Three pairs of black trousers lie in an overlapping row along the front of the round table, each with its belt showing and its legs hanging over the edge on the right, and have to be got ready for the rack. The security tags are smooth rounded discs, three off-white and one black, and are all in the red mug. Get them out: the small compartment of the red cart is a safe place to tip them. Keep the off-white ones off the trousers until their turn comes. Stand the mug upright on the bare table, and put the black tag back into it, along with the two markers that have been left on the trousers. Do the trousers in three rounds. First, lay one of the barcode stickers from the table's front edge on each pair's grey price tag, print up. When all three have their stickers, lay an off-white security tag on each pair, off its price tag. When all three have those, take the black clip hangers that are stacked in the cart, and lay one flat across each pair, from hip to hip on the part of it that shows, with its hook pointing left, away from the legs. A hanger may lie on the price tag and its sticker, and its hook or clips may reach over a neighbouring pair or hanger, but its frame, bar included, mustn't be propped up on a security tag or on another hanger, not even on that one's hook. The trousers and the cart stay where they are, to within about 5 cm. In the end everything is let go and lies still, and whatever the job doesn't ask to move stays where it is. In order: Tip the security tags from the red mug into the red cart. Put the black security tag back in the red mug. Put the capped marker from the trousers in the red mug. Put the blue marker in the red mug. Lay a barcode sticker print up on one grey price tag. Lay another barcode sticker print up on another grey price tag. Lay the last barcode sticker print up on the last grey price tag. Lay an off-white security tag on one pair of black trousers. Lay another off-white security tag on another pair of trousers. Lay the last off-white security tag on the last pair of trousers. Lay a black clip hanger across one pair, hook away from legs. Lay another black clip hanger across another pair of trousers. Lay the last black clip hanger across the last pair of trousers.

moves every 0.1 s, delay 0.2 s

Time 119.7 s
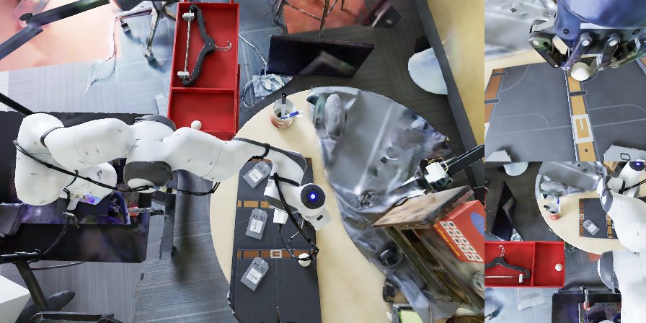C576 R553794273511599498517500598043e436689302

R499498500
R498498500
R498498500500500501514
R498498500500500501513
R498498500500500501513
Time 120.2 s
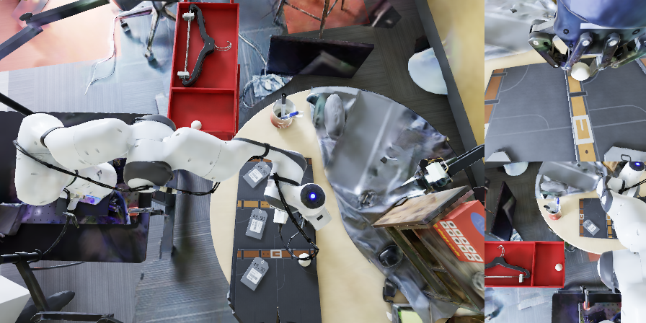C576 R553794274511599498517500598043e436689302

R498498500500500501506
R496482502499499501500
R493466504499498501500
R475462519499490502500
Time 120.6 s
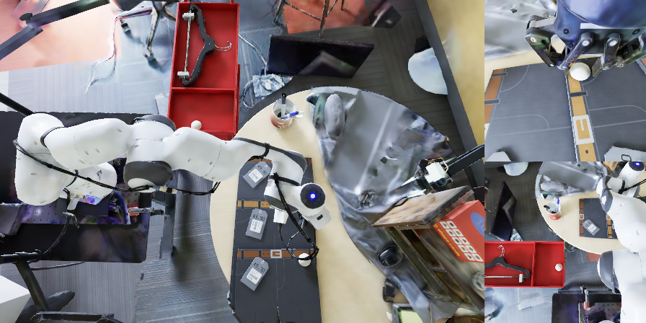C576 R553794274511599498517500599057e436687303

R455464533499483503500
R436474546498477504500
R424482553497474504500
R416488556497472504500
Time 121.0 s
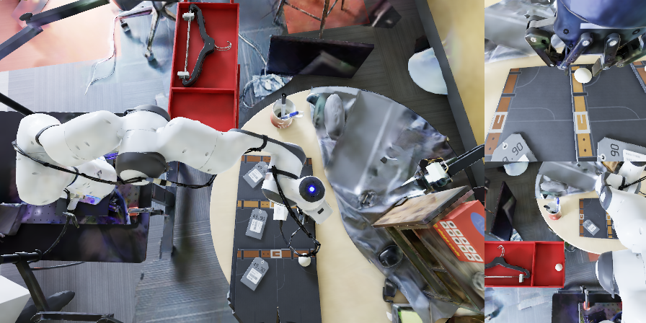C576 R548785281511599499504501600057e432676308

R413490557497471504500
R414491556498470503500
R416490556498469503500
R418491555498469502500
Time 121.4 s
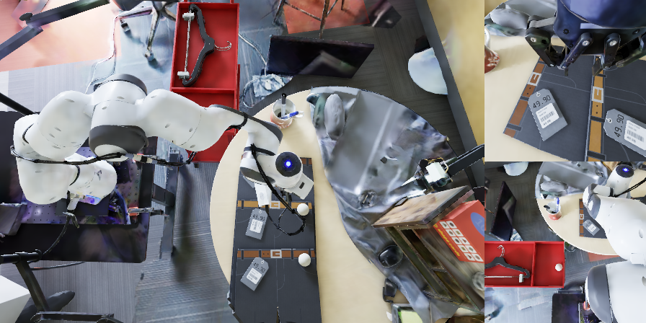C576 R528784298508600498476503597057e422659317

R421491554498469502500
R424493554499469501500
R426495553499469501500
R428496553499470500500
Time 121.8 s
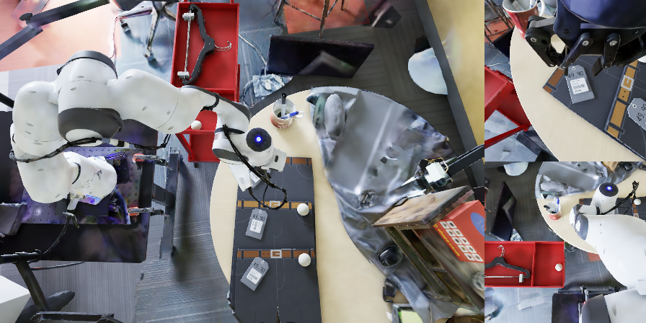C576 R506784316504600499448503585056e411646322

R430498552499470500500
R432499553500470500500
R434501552500469500500
R436502552500469499500
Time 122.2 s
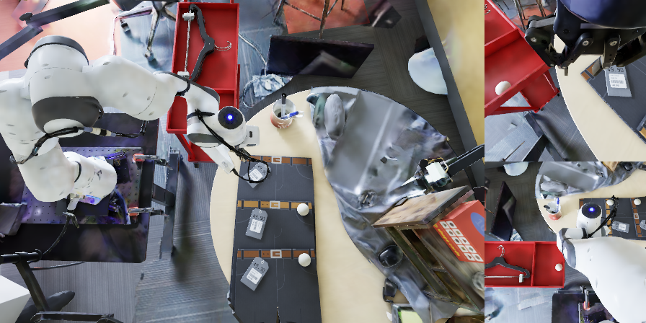C576 R484787333502600499425502566056e402639324

R438504552500470499500
R438506552500470499500
R440508553500470499500
R446508549501472499500e489496506
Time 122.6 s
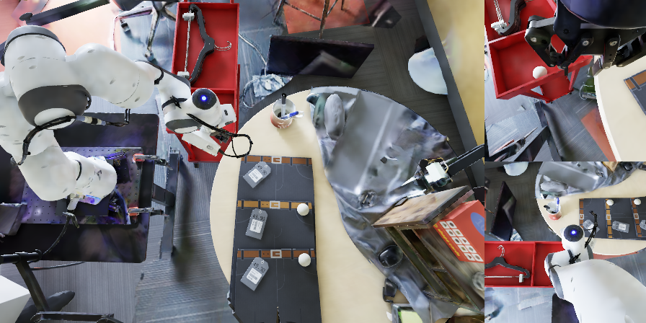C576 R463791350500600499409500541056e396636327

R453508545501475499500e492498507
R473502529501483499500
R490498515501490498500
R503495507501495498500
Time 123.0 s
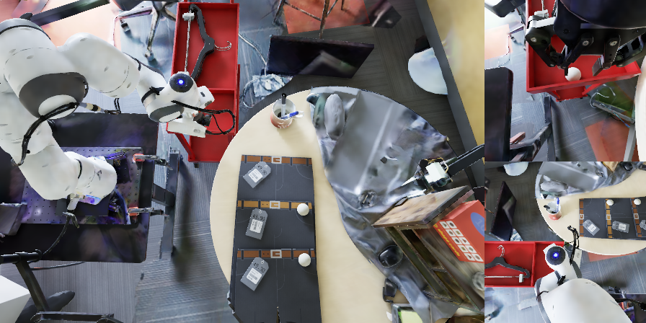C576 R446795363498600499401499517056e392636331

R507494504501497498500
R507494505501498498500
R507494505501498498500
R507494504
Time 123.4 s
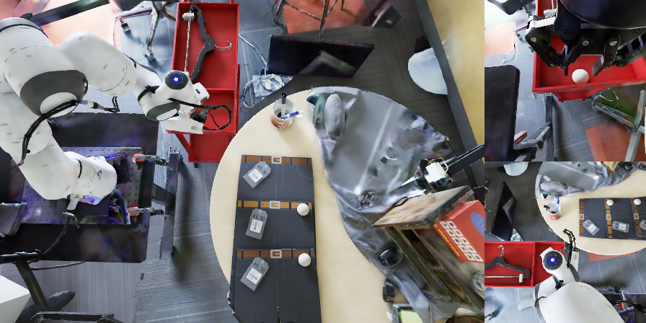C576 R445795364499600499401499514056e392635331

R505495503
R503497503
R502499502
R500501502
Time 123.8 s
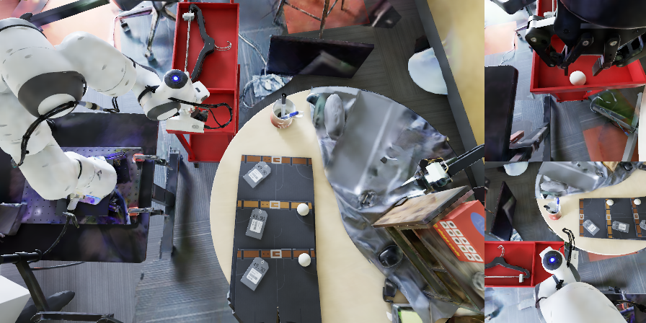C576 R446794365500600500401500512056e392635330

hold
hold
hold
hold
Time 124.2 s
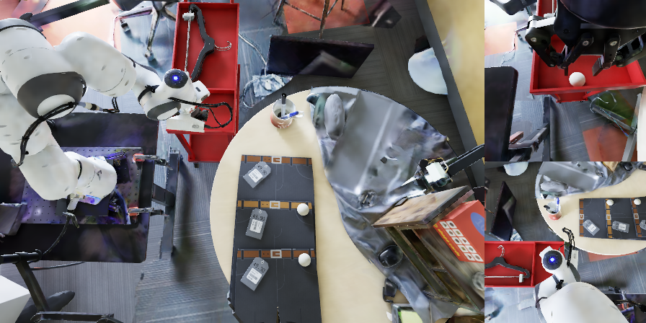C576 R446793365500600500401500512056e392635330

hold
R500512500
R500520500
R501526500
R502527501
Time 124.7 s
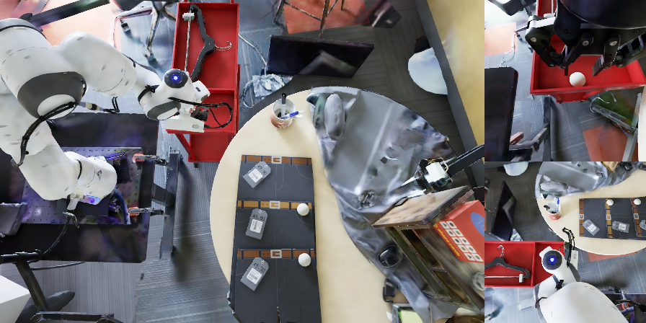C576 R446794365500600500401500513056e393636331

R503526501
R503522501
R503518502
R503515502
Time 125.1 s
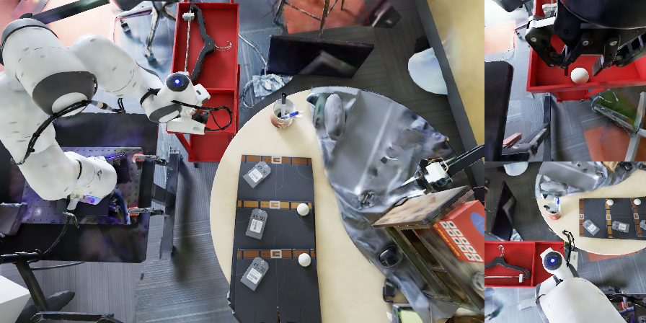C576 R446801365500600500401500513056e396639333

R503513502
R503513501
R503514501
R503511500
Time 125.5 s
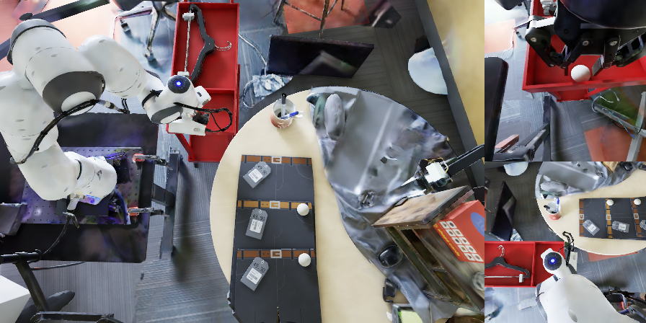C576 R446804365500600500401500512056e399641335

R502509500
R502506501
R502505501
R502504501
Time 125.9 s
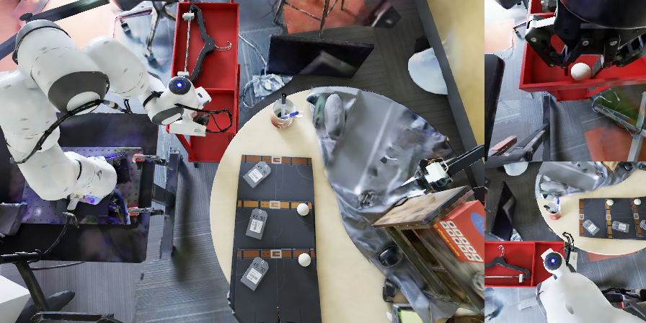C576 R446805365500600500401500513056e400643336

R502504500
R501504500500500500464
R501503500500500500464
R501502500500500500467
R501501500500500500477
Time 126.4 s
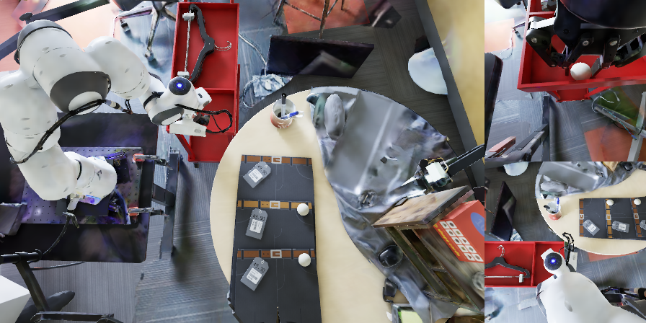C576 R446806365500600500401500513048e401643336

R501501500500500500478
R500501500500500500478
hold
hold
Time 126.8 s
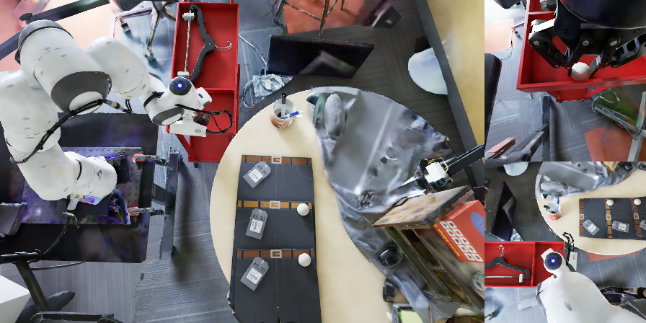C576 R446806365500600500401500513043e401643336

hold
hold
hold
hold
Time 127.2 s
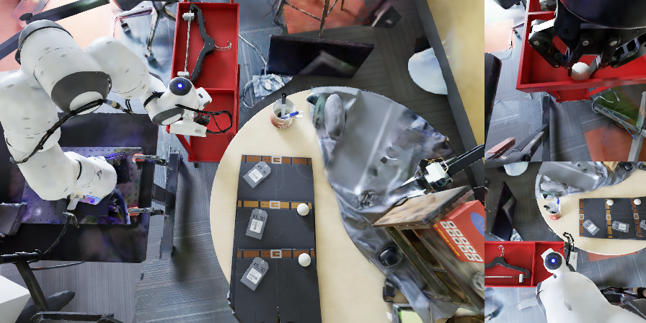C576 R446806365500600500401500513043e401643336

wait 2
R500483500
R500465499
R515453493500506499490
R529442484500512499490
R549445473500520499490
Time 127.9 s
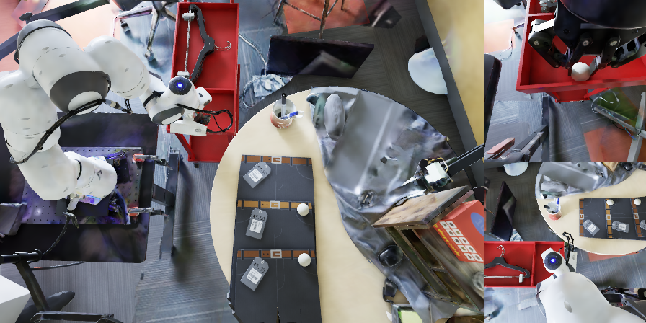C576 R448803366501600500401501513043e399642335

R561452467500526500490
R569462464501530500490
R573469462501532500490
R576475463501533500490
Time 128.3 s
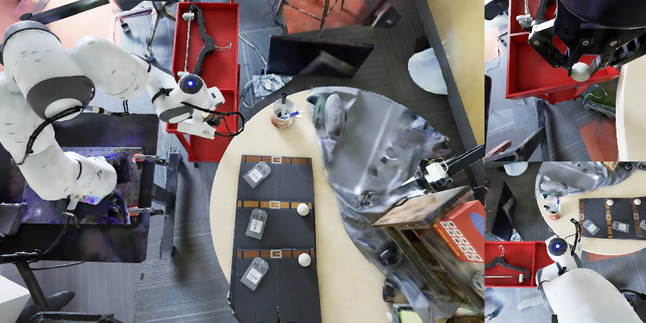C576 R466791358504600501406503533043e397638329

R577481464501533500490
R579486465501533501490
R580490466501534501490
R582493465501534501490
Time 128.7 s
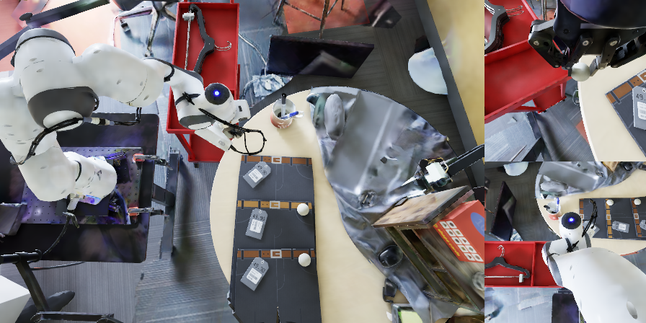C576 R486784347506600501419505558043e401639326

R583495465501534500490
R584498464502534500490
R585499464502534500490
R584501464502533501490
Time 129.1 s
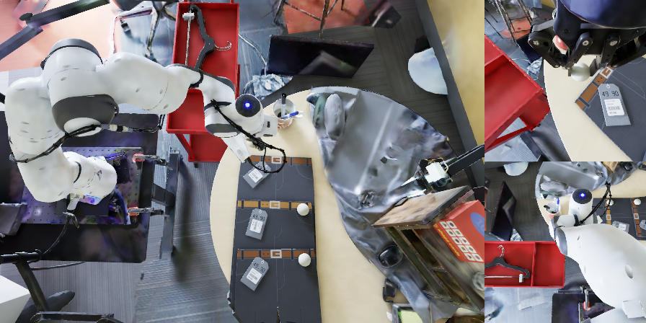C576 R513782335509600501445504583043e412649326

R583502465502532501490
R576504468502529501490
R570505471502526500490
R561511475501522500490
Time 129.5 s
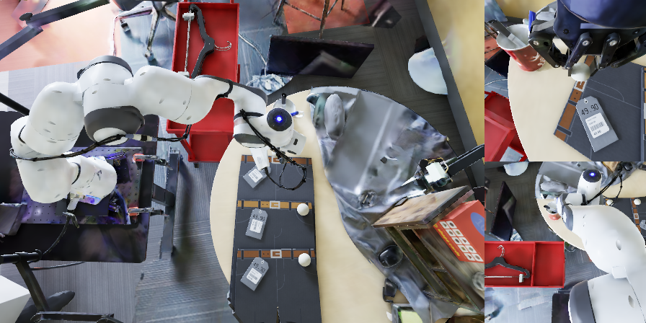C576 R535783325510599501473502596043e423662324

R555516479501519501490
R543524485500514501490
R534529489500509501490
R523526491499506501490
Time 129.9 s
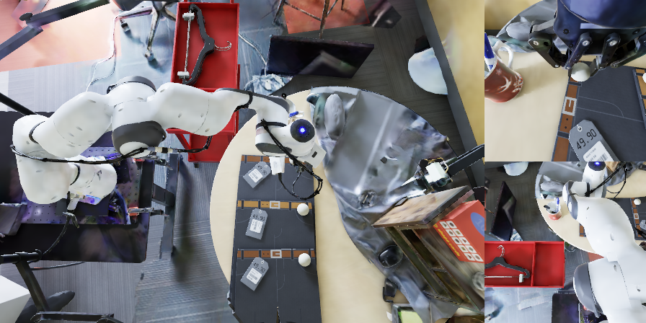C576 R550788320511599501490500599043e431678321

R516520493500505501490
R511507493500504501490
R507499492500504501490
R503499490500504502490
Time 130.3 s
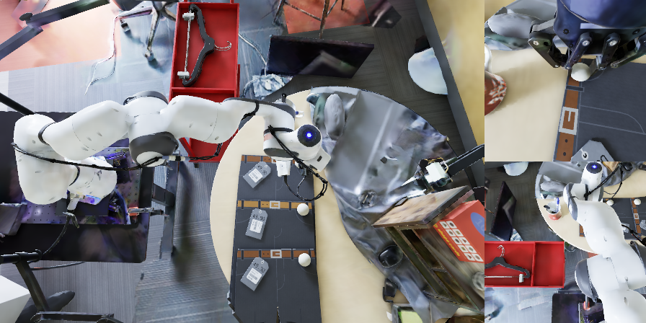C576 R555796320512599501491500600043e435690319

R501499490500505502490
R500499490500505502490
R500499490500505502490
R500499490500504502490
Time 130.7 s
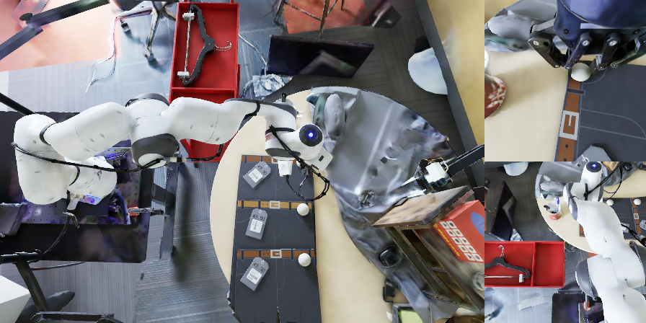C576 R556796320512599501492500600043e435692319

R500499491
R500499493
R499499497
hold
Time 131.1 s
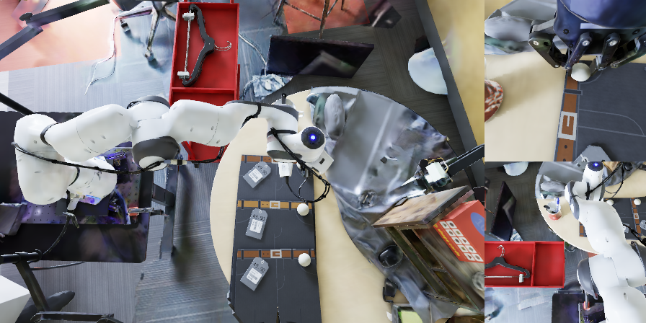C576 R556796318510599501495499600043e435693317

R499499501
R499499501
R499499501
R499499501
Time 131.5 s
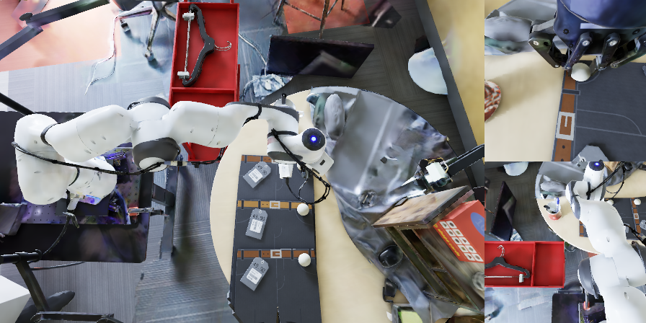C576 R556796318510599501496500600043e435693317

R499499501
hold
hold
hold
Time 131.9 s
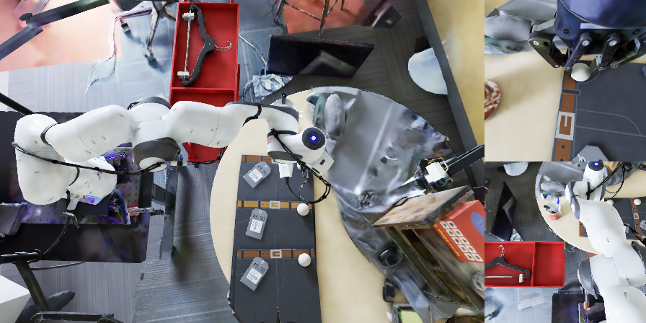C576 R556796318510599500495500600043e435693317

hold
R499499501500500500514
R499498501500500500514
R499498501500500500514
R499498500500500500506
R497480499500499499500
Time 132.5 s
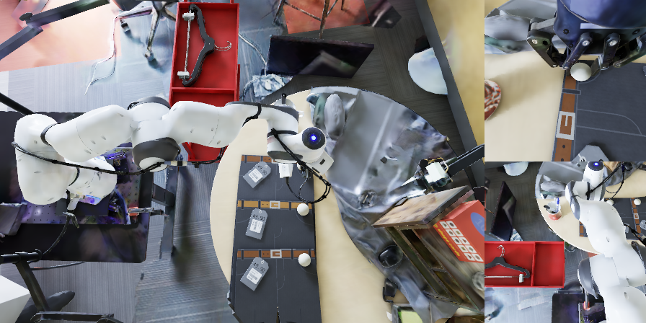C576 R556797318510600501495500600057e435693317

R495463499
R474450504502494499488
R453442508504490499488
R431443512506486499491
